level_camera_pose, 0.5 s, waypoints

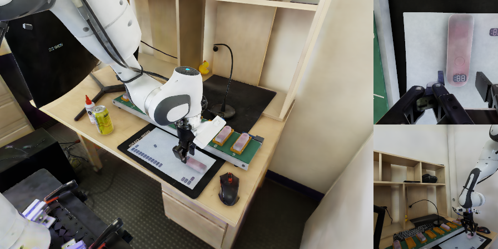R 0 591 523, 0 100 0, -60 0 -80, 46. Camera 632, -1 64 77, 100 1 0
R500648381500600500440500420046

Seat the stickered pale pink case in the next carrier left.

R506647376500600500440500420046
